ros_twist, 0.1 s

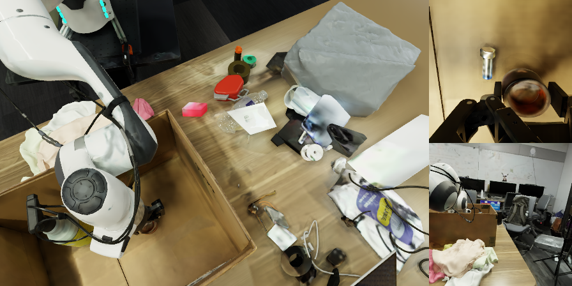R 765 164 50, -3 5 -100, -36 93 6, 53. Camera 931 320 797, -45 8 -89, 17 99 0

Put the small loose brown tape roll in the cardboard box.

twist: {linear: {x: -0.004, y: 0.003, z: 0.006}, angular: {x: 0.00, y: 0.00, z: 0.00}}
gripper: {position: 0.012}
